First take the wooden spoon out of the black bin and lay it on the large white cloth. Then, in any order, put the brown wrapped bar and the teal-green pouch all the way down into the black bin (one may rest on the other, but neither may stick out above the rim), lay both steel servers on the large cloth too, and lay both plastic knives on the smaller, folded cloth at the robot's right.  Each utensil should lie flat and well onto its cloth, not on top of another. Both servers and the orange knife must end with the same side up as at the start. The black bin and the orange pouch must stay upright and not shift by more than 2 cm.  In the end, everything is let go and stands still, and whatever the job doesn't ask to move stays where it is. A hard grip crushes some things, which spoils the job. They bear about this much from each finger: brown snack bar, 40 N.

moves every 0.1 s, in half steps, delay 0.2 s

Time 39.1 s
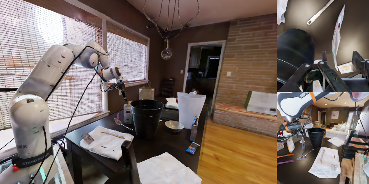C511 R472575519534593487493516598050e418482416

R496498489
R498498490
R499498492
R501500496
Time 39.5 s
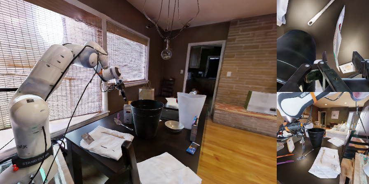C511 R472575518534593487496516599050e418481416

hold
hold
hold
hold
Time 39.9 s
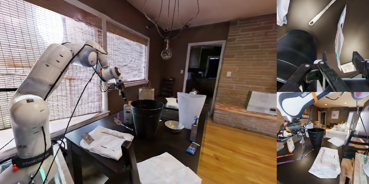C511 R472574517535593487496516599050e417480415

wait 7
R503532504500492500500
R505562503500486500500
R506580501498488500500
R508586497498492502500
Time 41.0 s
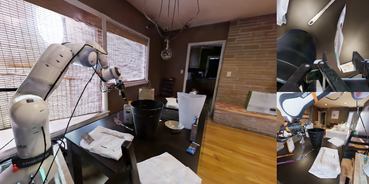C511 R472575517535593488495515599050e418481415

R510572496
R512556498
R510534498500500500460
R508518499500500498460
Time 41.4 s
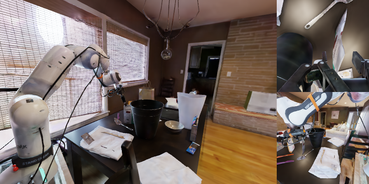C511 R472587517535593489490516598050e420483416

R506508499500502498460
R504504499500502498462
R504502499500502500471
R504504499500502500481
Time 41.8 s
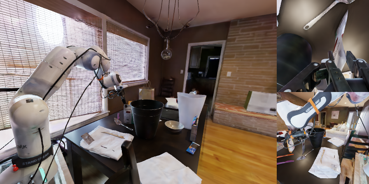C511 R473590517535593489489516598020e421484417

R504504499500502500490
R502502502
hold
hold
